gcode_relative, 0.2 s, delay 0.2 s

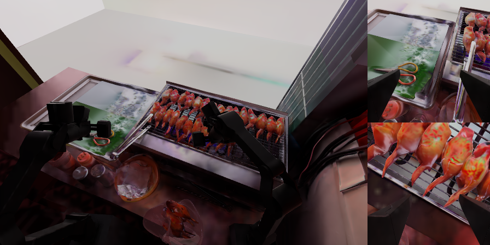R 363 -157 277, 30 5 -95, 19 -98 1, 66. L 351 333 384, 77 -1 -64, -2 -100 -1, 86. Camera -46 -51 914, 63 3 -78, 6 -100 0

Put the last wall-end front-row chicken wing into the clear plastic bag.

T1 G91 G1 X15.4 Y-34.9 Z-2.1 A-0.1 B-0.1 C-6.8 S66.0
T2 G91 G1 X0.0 Y0.0 Z0.0 A0.0 B0.0 C0.0 S86.0
